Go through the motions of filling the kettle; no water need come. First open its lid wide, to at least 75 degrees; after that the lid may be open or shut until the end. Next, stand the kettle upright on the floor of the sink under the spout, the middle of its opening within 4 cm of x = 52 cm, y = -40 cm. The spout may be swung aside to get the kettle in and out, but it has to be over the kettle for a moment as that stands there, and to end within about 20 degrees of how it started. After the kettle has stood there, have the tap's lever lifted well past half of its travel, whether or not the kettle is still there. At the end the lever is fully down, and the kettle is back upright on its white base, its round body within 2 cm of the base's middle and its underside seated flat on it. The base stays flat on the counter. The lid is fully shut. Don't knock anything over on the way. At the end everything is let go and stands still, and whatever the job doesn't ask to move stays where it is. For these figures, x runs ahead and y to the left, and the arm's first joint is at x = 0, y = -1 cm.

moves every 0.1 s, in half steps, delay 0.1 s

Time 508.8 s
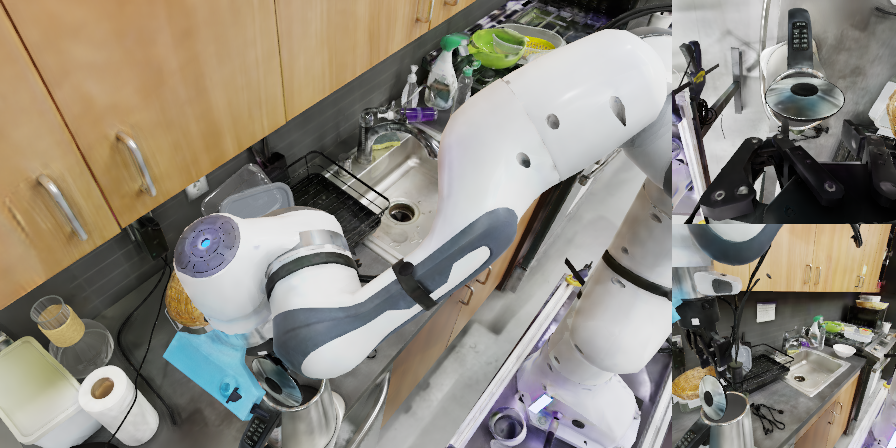C549 R479675333509598515420498559060e582569344

R445544419521498476506
R447592438511500482500
R464632468502502487500
R477648489501502489500e411562500
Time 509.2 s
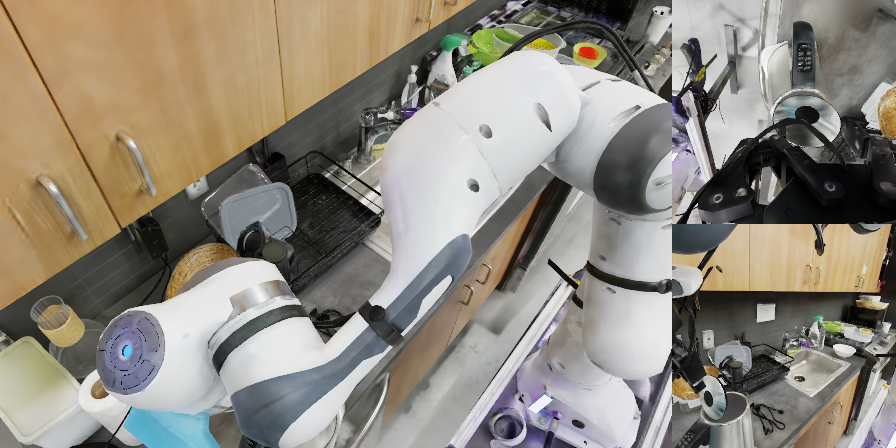C549 R473678321516595528418497557066e566577348

R485650494500500494500e430552488
R487646492
R490598491
R494556494
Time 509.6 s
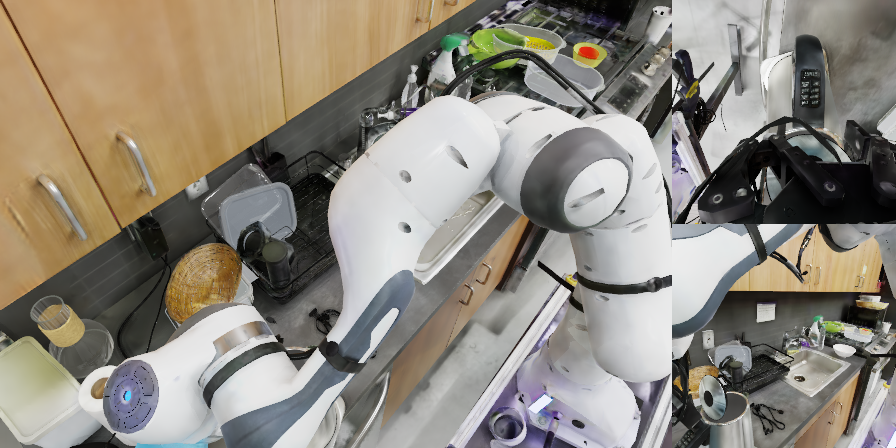C549 R471700320521594527419501559066e555586349

R495518497
R494498500
R494494502
R496496501
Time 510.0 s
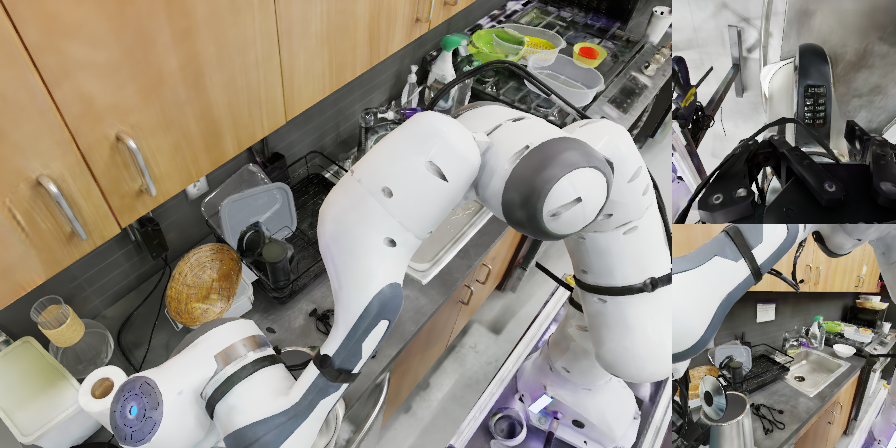C549 R470705319521594527419501559066e552588349

R499496503
R501496504
R503496503
R506498504
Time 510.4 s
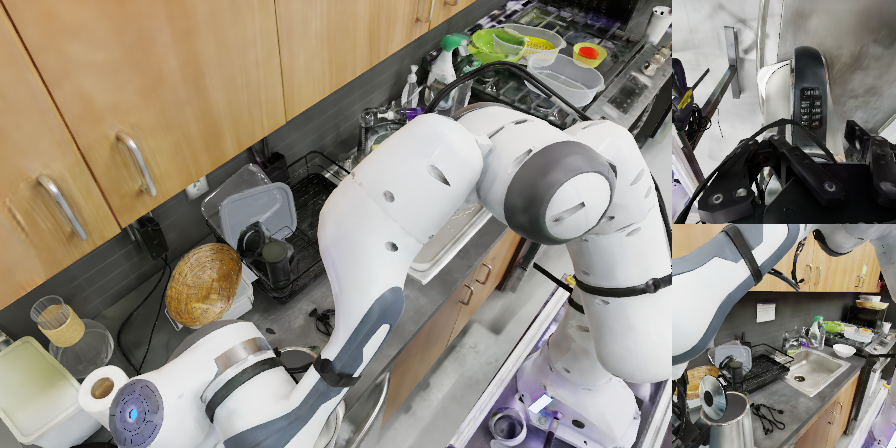C549 R469704319520594528419499558066e552588348

R508500504
R509502501
R506502500
R506502498
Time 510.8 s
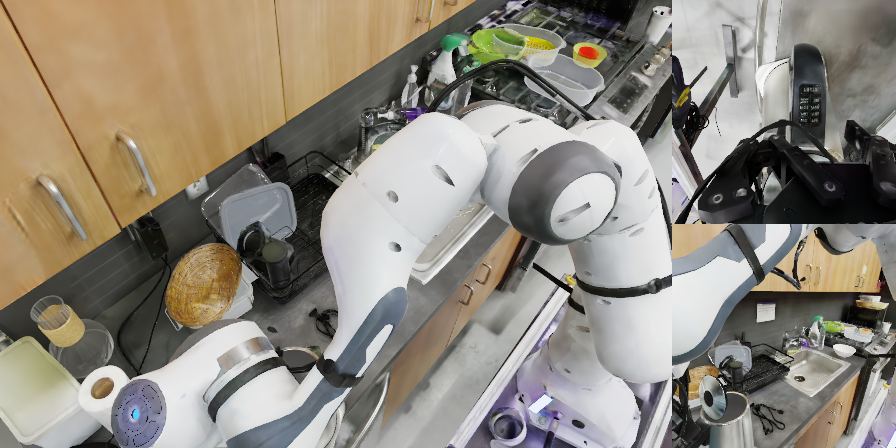C549 R470704320519594529418499557066e553587347

hold
hold
hold
hold
R506524504
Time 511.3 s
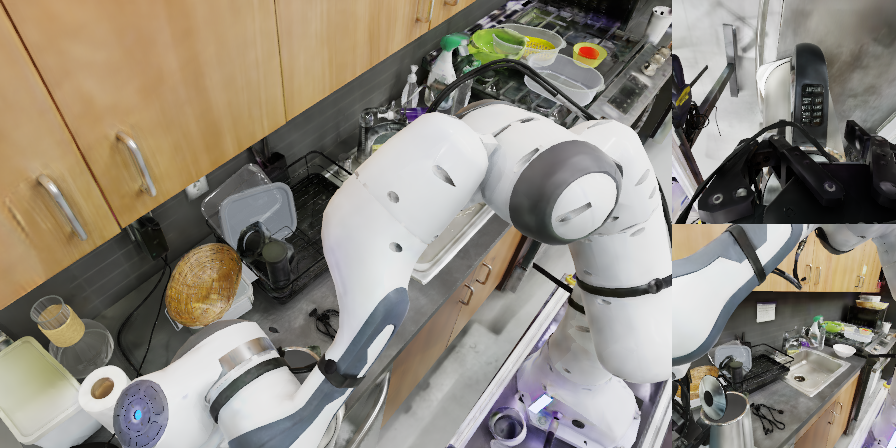C549 R470704320519594529418499557066e553587347

R511548513
R515570518
R516582522e482516491
R510576518e482516485
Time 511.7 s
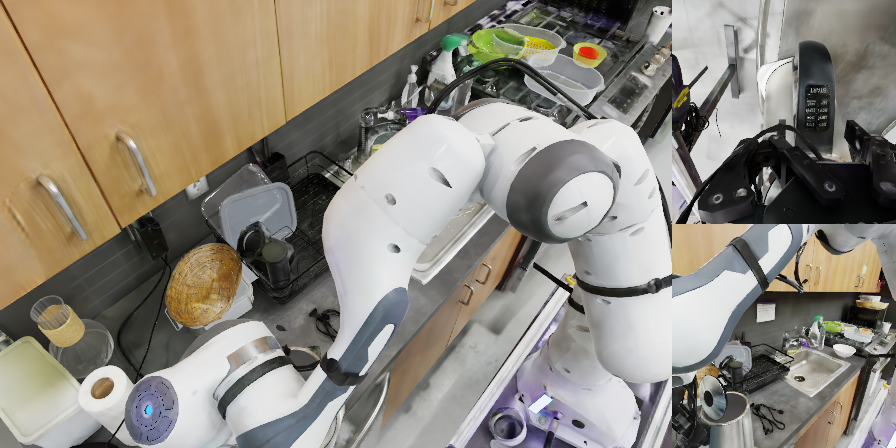C549 R472709321520594528418500558066e553587348

R506564511
R503540497
R499524490
R496514489499498498494
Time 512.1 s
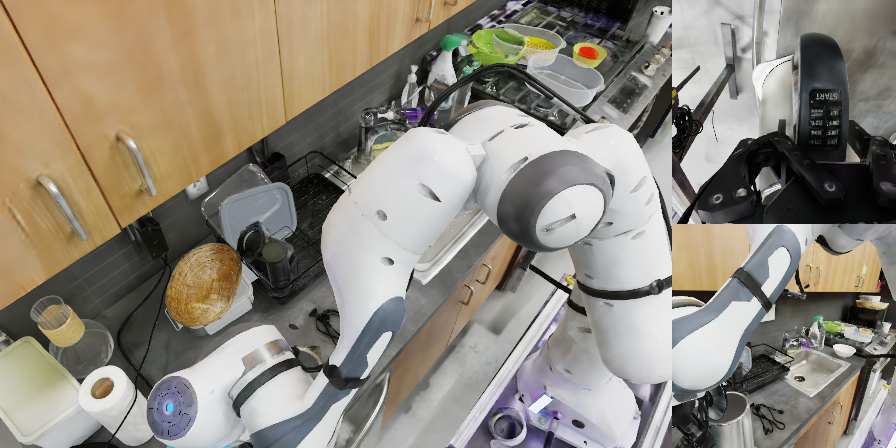C549 R474717325519594528418500558066e552588347

R494512489499498498494
R495510491
R495510491
R495510491
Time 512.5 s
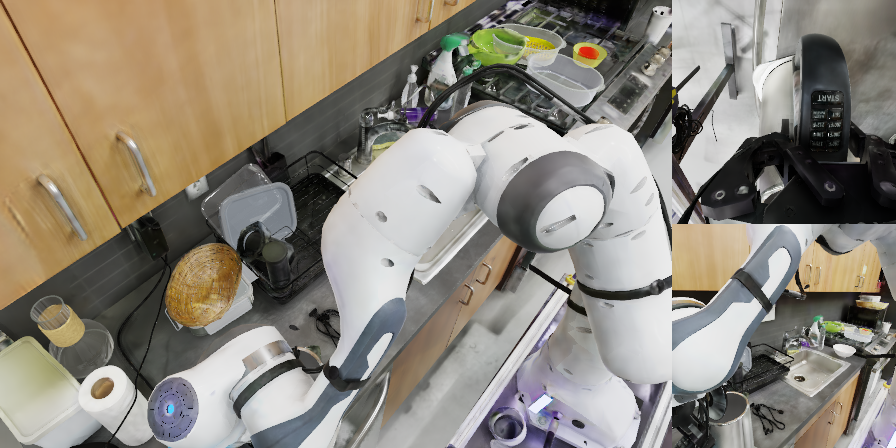C549 R474718324519594528418500557060e551588347

R495510491
R494508494
R493504498
R494500502
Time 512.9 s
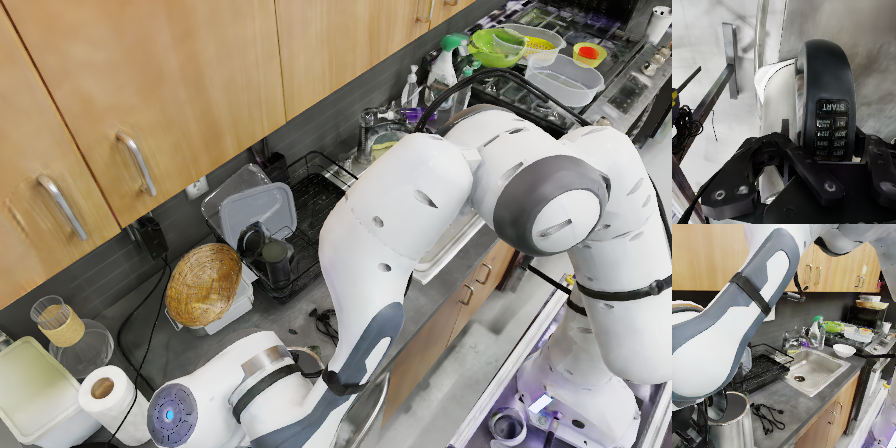C549 R474719323520594528418501557060e551589346

R497498503
R501496502502500499494
R503496501502500499494
R504498501
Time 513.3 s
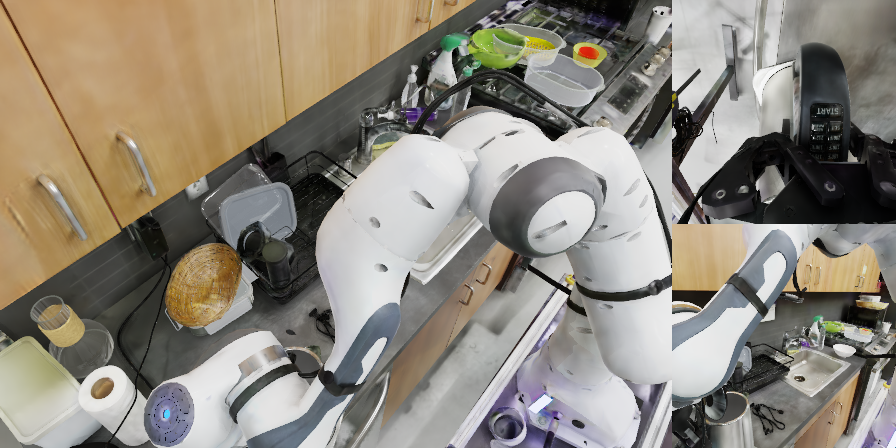C549 R472719323520594527418501557056e550590346

R505498503
R505498503
R503498503
R503498503
R503498503
hold
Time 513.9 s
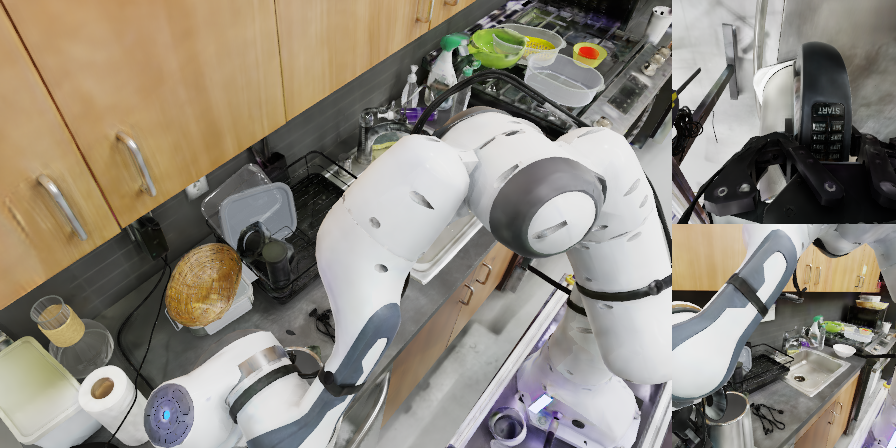C549 R473719323520594528418501557054e550590346

hold
R500498500501500502460
R500498500501500502460
R500498500501500502460
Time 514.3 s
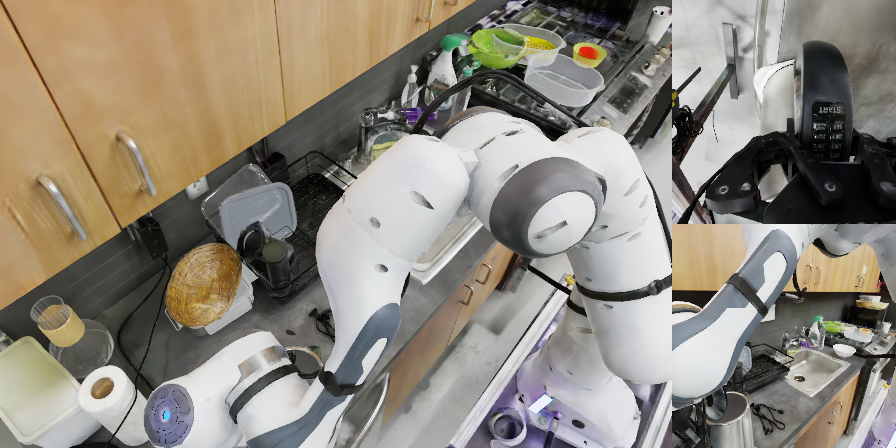C549 R473719323520594528418501557046e550590346

R499498503501500502468
R499498503501500502468
R499498503501500502468
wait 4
R495474504508500497490
R491450503513500494490
R484428503513500494490e509490465
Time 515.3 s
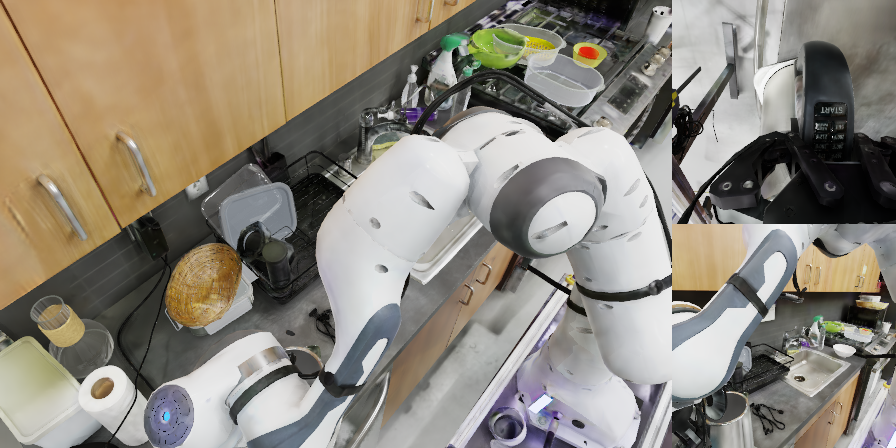C549 R473719323520594528418501557042e550590346

R480412503511502494469e514484461
R480416503509502495469
R485420501504500494469
R492428501503500495490
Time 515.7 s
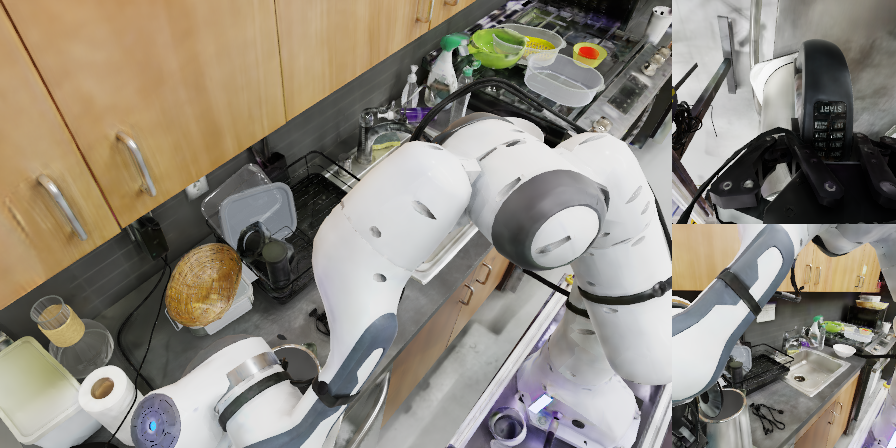C549 R471716323521592532418499558041e550590343

R499434503503498495490
R502438506502498493490
R504440505502498493490
R504444505503498495490
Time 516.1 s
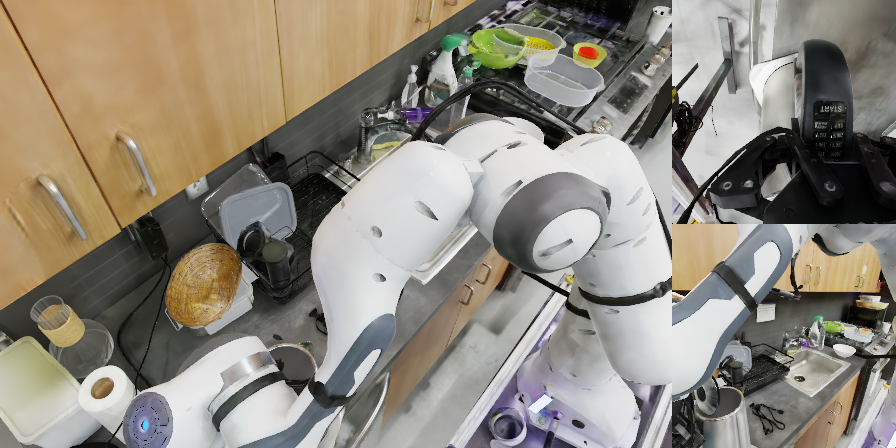C549 R470714323522592532418499558041e550590342

R506456504
R508476506
R508496506
R506512506
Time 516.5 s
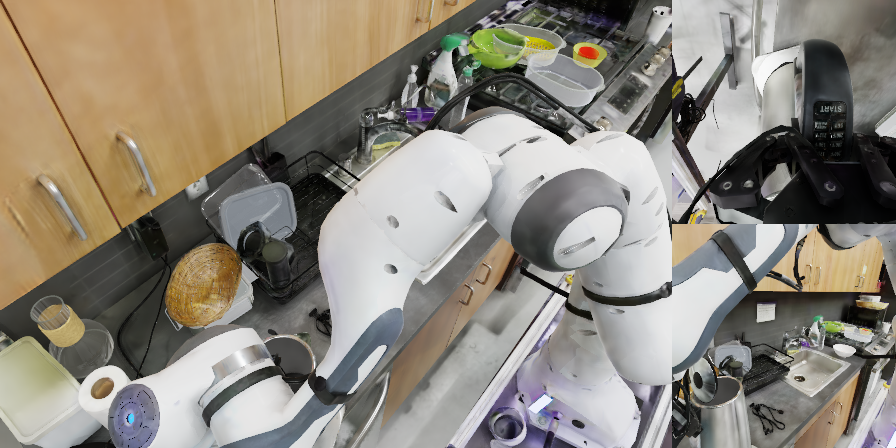C549 R470706323522592533418500557041e552587341

R504518505
R501518504
R499514498
R497510497
